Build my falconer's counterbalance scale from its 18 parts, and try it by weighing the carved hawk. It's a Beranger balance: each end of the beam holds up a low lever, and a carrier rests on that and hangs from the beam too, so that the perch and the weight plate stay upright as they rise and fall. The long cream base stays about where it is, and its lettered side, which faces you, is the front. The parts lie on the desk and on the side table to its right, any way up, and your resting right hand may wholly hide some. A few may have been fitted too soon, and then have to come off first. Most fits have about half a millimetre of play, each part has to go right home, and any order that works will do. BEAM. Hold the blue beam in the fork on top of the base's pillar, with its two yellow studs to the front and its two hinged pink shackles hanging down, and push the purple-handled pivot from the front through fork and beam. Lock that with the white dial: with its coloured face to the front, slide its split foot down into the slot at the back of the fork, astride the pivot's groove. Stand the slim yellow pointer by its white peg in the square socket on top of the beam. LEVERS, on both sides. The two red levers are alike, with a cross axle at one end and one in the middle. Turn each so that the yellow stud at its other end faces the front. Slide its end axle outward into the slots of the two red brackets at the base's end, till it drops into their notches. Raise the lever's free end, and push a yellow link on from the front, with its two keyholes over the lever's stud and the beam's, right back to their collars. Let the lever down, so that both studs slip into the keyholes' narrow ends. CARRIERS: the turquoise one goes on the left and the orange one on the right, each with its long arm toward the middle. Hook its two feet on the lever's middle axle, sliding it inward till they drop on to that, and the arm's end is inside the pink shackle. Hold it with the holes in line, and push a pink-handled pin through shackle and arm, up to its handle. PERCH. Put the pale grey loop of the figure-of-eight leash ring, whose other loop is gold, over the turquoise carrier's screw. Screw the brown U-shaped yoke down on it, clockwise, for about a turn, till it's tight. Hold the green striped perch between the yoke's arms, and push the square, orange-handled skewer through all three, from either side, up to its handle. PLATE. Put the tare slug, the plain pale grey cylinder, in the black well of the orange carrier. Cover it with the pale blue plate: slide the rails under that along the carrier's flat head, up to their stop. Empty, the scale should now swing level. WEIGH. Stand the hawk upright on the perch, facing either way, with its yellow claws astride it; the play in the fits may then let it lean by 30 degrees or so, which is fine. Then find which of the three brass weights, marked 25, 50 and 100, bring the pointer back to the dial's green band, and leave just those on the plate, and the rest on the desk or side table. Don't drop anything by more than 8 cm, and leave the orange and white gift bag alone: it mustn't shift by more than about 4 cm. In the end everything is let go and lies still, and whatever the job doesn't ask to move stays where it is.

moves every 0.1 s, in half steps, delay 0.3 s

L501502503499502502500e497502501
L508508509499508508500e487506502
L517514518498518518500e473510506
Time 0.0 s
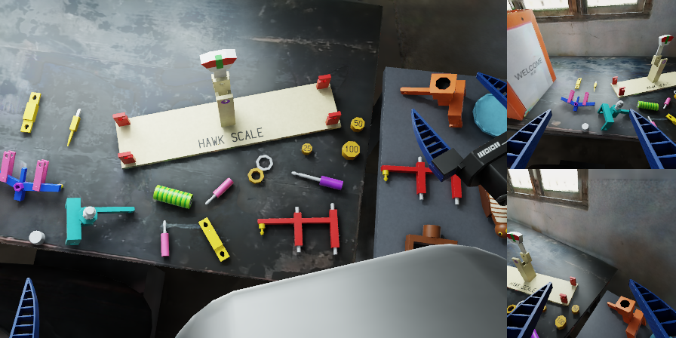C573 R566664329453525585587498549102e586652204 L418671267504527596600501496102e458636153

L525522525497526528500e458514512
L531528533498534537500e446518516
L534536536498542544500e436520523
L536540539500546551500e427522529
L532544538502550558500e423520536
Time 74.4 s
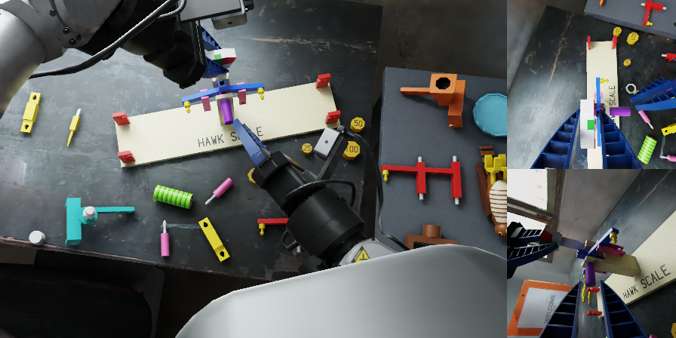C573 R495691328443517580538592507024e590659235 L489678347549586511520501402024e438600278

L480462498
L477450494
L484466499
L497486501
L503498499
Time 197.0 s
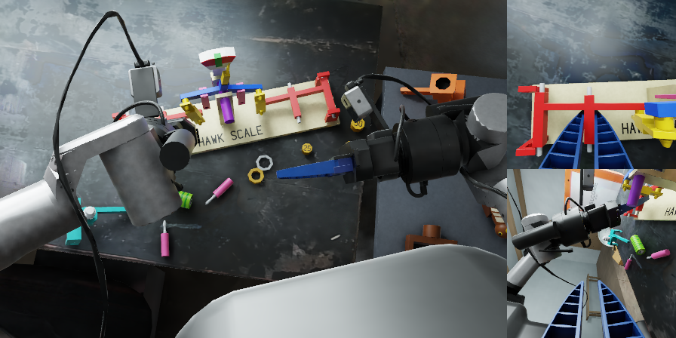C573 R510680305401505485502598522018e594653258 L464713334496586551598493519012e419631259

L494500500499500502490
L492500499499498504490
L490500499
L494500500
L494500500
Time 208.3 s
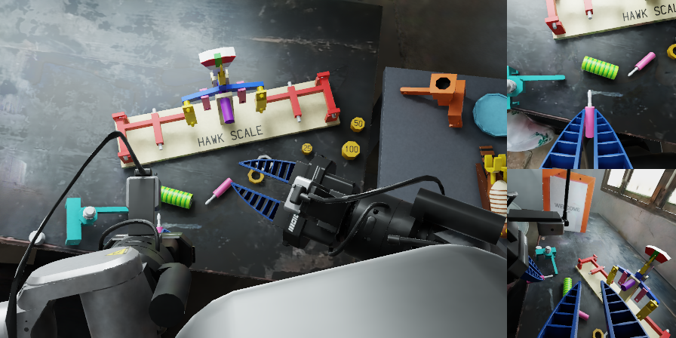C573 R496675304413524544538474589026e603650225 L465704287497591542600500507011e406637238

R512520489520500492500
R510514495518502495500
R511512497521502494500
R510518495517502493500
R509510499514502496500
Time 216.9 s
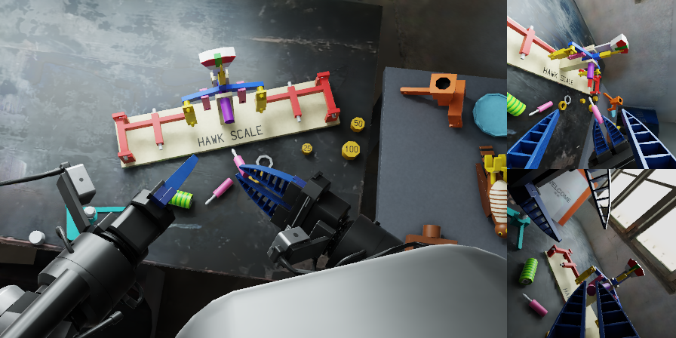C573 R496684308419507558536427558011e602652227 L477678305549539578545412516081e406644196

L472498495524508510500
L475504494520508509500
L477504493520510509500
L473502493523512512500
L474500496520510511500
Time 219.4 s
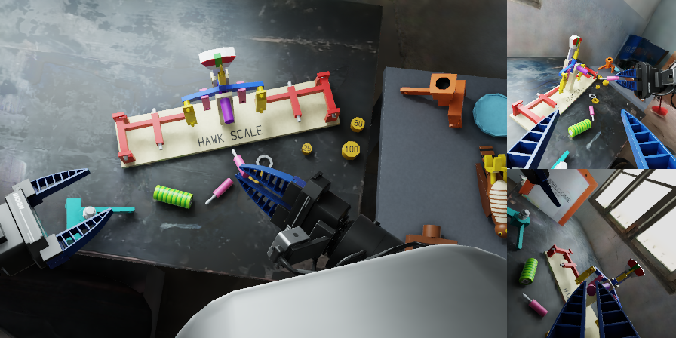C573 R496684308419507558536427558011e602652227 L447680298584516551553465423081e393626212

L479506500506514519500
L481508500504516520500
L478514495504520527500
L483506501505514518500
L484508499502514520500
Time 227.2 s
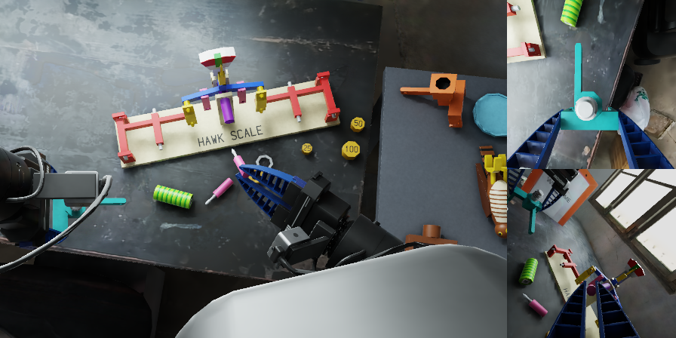C573 R496684308419507558536427558011e602652227 L429697295514599502512500401068e394602241

L544474605506494481490e541532555
L553470601506494477490e547532557
L560470593504492474490e550532554
L566472580502494473490e551530550
L563476565502494473490e549526543
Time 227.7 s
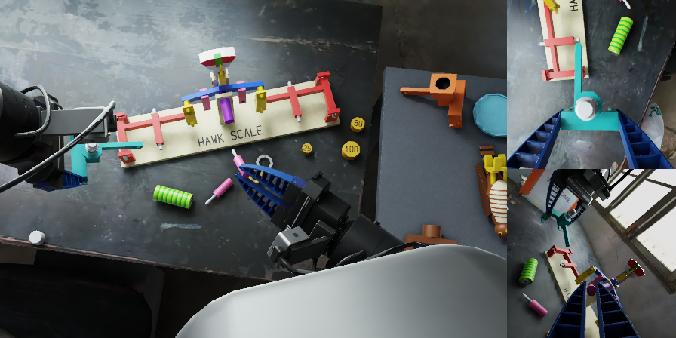C573 R496684308419507558536427558011e602652227 L437692317525597507516503401068e401608251

L558480548500494475490e544520533
L545486531498496480490e534516526
L529492520500498487490e522510516
L512496508e509504505
hold
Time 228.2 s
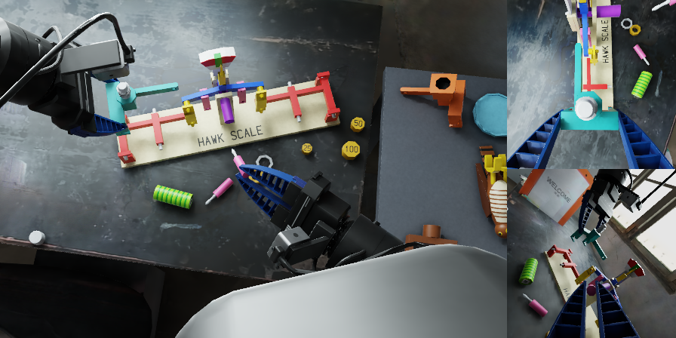C573 R496684308419507558536427558011e602652227 L451686334545589510521500402068e412614262

hold
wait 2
L500514500
L500526500
L501532498
L501530498
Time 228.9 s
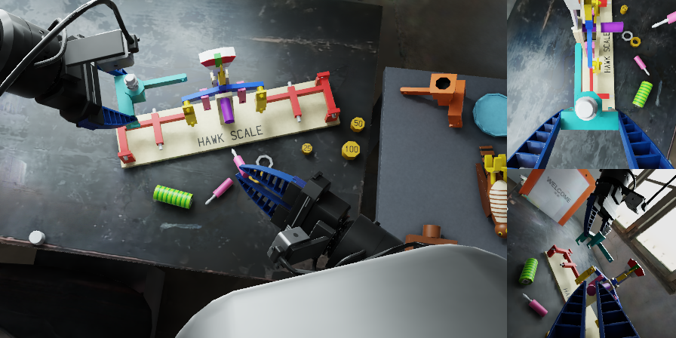C573 R496684308419507558536427558011e602652227 L454685336549587511522500402068e415615264

L500532500
L500532500
L499532497
L499530497
L501530498
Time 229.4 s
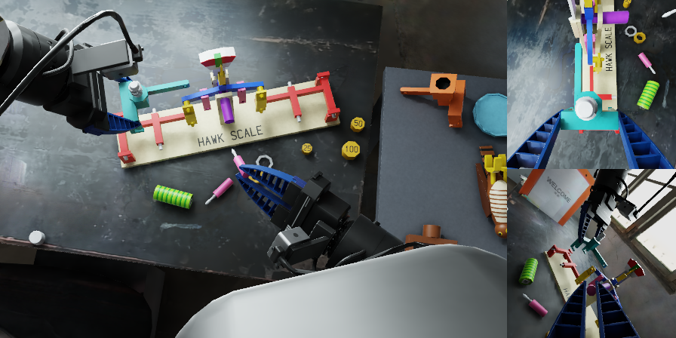C573 R496684308419507558536427558011e602652227 L454692336549586511522500402068e417618264

L501526498
L501524498
L499522497
L501518498
L499516497
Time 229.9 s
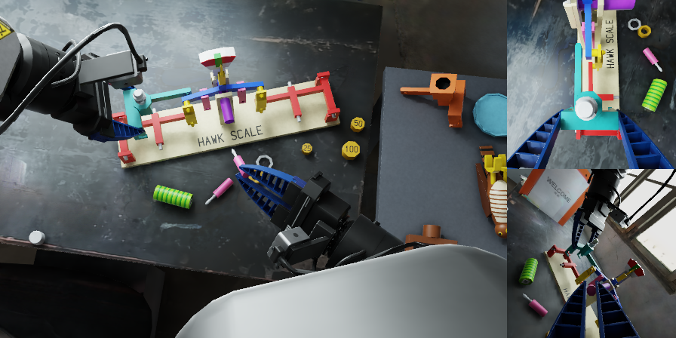C573 R496684308419507558536427558011e602652227 L454698336549586511522500402068e420621265

L501516498
L501516498
L501514498
L499512497
L499512497
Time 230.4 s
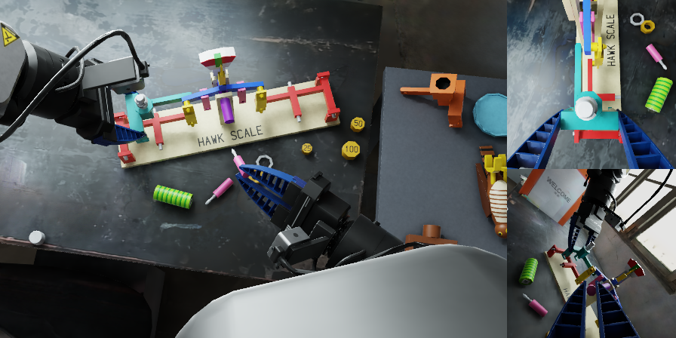C573 R496684308419507558536427558011e602652227 L454702336549586511522500402068e421623265

L501510498
L504508495499498502490
L504506493499496502490
L503506490500496500490
L501506492
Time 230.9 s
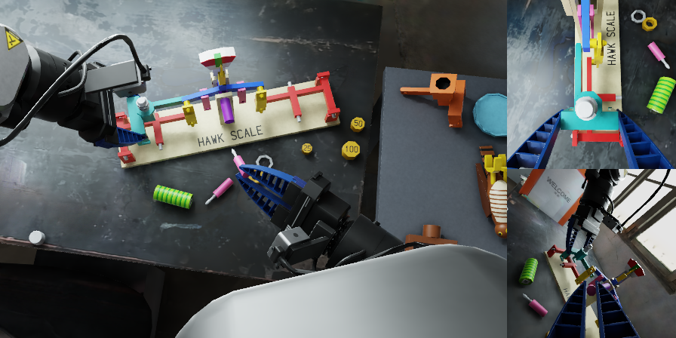C573 R496684308419507558536427558011e602652227 L454704335549587511522499403068e422624265

L501506492499496502490e483492493
L502504492499494502490e482490492
L501504492
L502504492500496500490
L500504494
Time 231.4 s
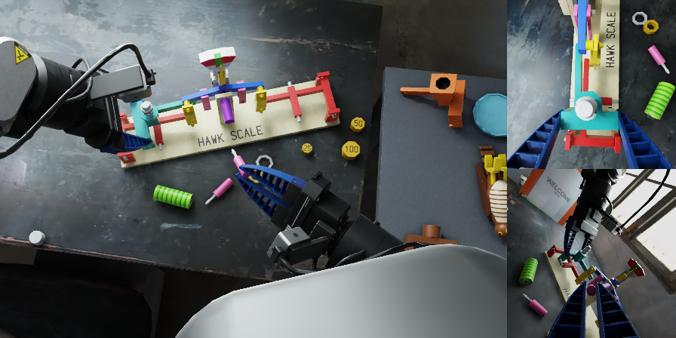C573 R496684308419507558536427558011e602652227 L456705334549586512526499403068e419624263

L499504496
hold
hold
hold
hold
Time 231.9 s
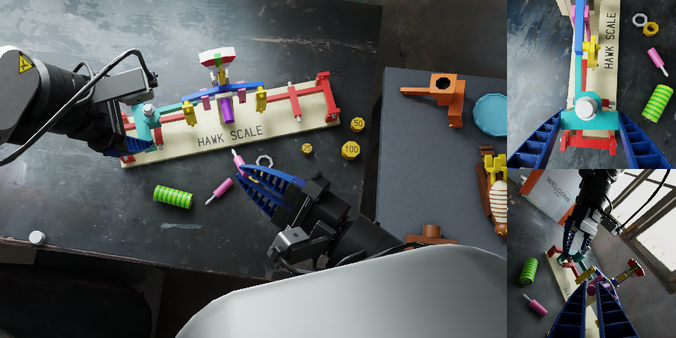C573 R496684308419507558536427558011e602652228 L456705333548587514529499404068e416623261

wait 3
R491508501506494489490e503500516
R478524510521484463490e509500545
R477528526535478444490e511498569
R486514531531484455490e508496559
R494502519515492480490e503498530
R498498506504498495490
hold
hold
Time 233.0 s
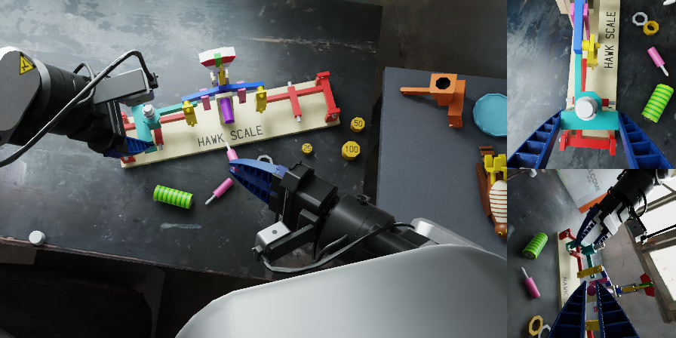C573 R493690312417523551504411546011e603652237 L456706333548587514529499404068e416623261

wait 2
R495506496501498496490e497502503
R482526490504494487490e491504514
R470548484508488475490e484508530
R463568484514484463490e477510545
R465576493521482454490e471512556
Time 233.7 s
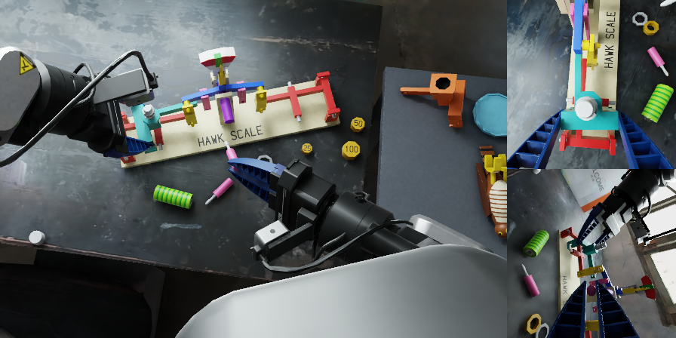C573 R492691312417525550500410544011e603652239 L456706333548587514529499404068e416623261

R471570505527484448490e465510562
R479556525536488447490e461506567
R486532542545490452490e461502567
R491508554550494457490e462498565
R494486559549498465490e464494558
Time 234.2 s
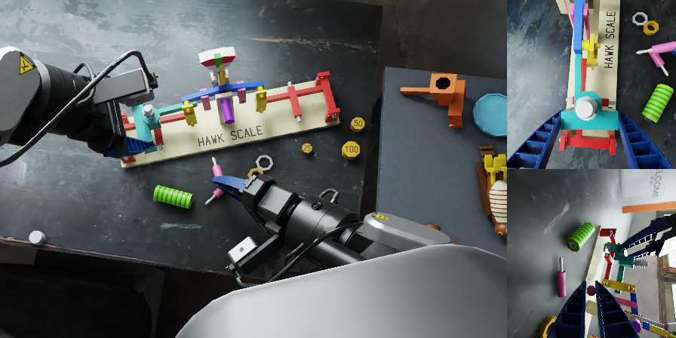C573 R486708311426547548460412525011e597654250 L456706333548587514529499404068e416623261

R491470554544498474490e467494548
R492468544535500482490e475492538
R494476525522500490490e484496524
R495492509509498497490e492498510
hold
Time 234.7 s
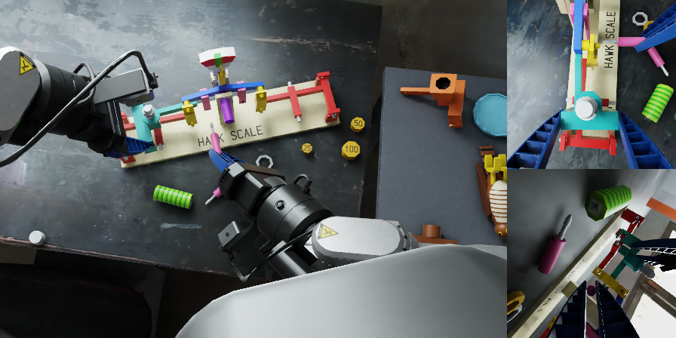C573 R485707325440546566433427490011e589653264 L456706333548587514529499404068e416623261

hold
hold
hold
L500498500500498500490
L501496498501496498490
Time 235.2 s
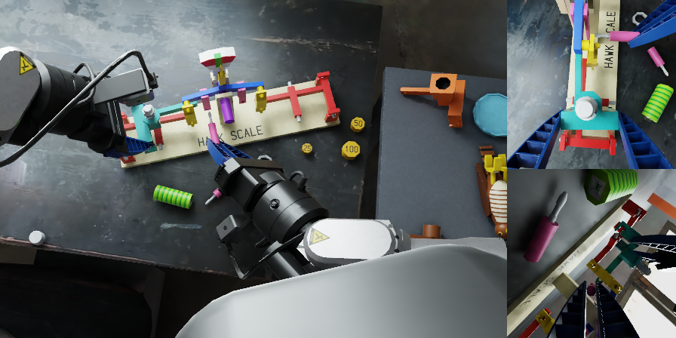C573 R484705327441543569431429485011e587653266 L456706333548587514529499404068e416623261

L503498499
L504500499
L508498502
L508498502
L506498502
L505498504
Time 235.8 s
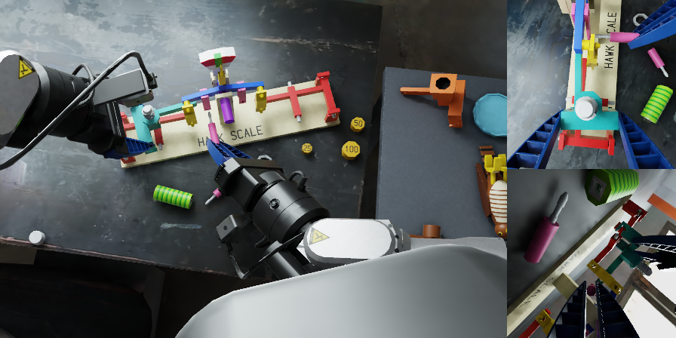C573 R484705327441543569431430485011e587653266 L456706332548586515530499405068e415623260

L504498506
L504498506
L501498504500504500490
L501498503500506500490
L505496504500506500490
